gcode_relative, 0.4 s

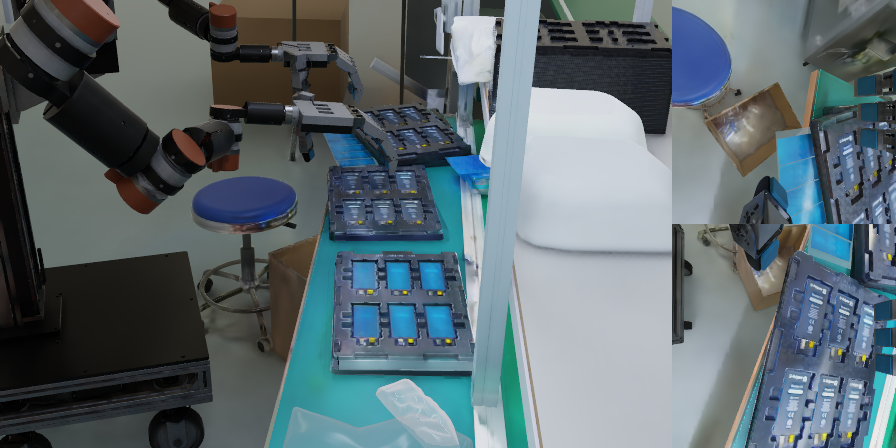R 600 -174 79, -6 6 -100, -83 55 8, 131, tips -101 -35 149, -156 -191 133, -128 -210 131, -99 -228 128. L 667 197 82, 5 -1 -100, 92 40 4, 108, tips -104 45 145, -136 173 141, -108 191 140, -75 200 139. Base. Camera 162 -1926 872, 22 86 -47, 97 -25 0

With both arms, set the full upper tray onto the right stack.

T1 G91 G1 X0.0 Y0.0 Z0.0 A0.0 B0.0 C0.0 S132.5
T2 G91 G1 X0.0 Y0.0 Z0.0 A0.0 B0.0 C0.0 S110.2
M100 (base) 17.2 -7.9 2.0
